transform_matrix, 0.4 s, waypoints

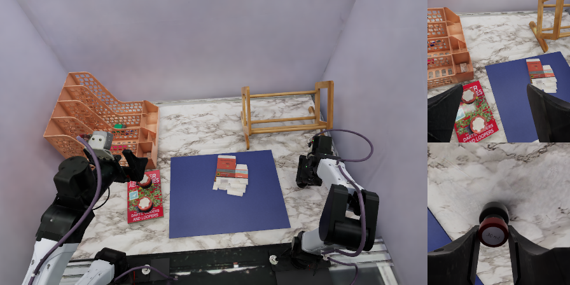R 270 -390 42, 36 -11 -93, -30 -95 0, 38. L 258 211 316, 90 -34 -27, -30 -93 20, 88. Camera -127 -18 934, 56 -2 -83, -7 -100 -2
right matrix: 0.882 -0.304 0.360 0.270 -0.282 -0.953 -0.112 -0.390 0.377 -0.002 -0.926 0.042; gripper: 0.038
left matrix: 0.317 -0.296 0.901 0.258 0.103 -0.934 -0.342 0.211 0.943 0.201 -0.266 0.316; gripper: 0.088

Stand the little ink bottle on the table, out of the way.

right matrix: 0.869 -0.309 0.388 0.275 -0.290 -0.951 -0.108 -0.391 0.402 -0.019 -0.915 0.046; gripper: 0.053
left matrix: 0.316 -0.296 0.901 0.258 0.103 -0.934 -0.342 0.211 0.943 0.201 -0.265 0.317
